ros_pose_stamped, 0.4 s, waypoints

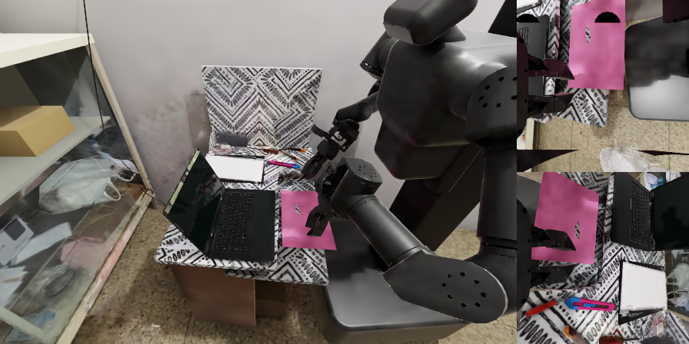R 205 -206 109, 55 10 -83, 2 -99 -10, 30. L 253 96 110, 27 -4 -96, 7 100 -3, 30. Camera 457 555 734, -4 -78 -62, -100 5 0
right_pose: {position: {x: 0.2053, y: -0.2059, z: 0.1086}, orientation: {x: -0.957, y: 0.006, z: -0.285, w: 0.052}}
right_gripper: {position: 0.0303}
left_pose: {position: {x: 0.2531, y: 0.0959, z: 0.1103}, orientation: {x: 0.033, y: 0.990, z: -0.018, w: 0.138}}
left_gripper: {position: 0.0298}

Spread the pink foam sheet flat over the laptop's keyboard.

right_pose: {position: {x: 0.2054, y: -0.2059, z: 0.1086}, orientation: {x: -0.957, y: 0.006, z: -0.285, w: 0.052}}
right_gripper: {position: 0.0301}
left_pose: {position: {x: 0.2390, y: 0.0973, z: 0.1016}, orientation: {x: 0.051, y: 0.990, z: -0.007, w: 0.128}}
left_gripper: {position: 0.0299}
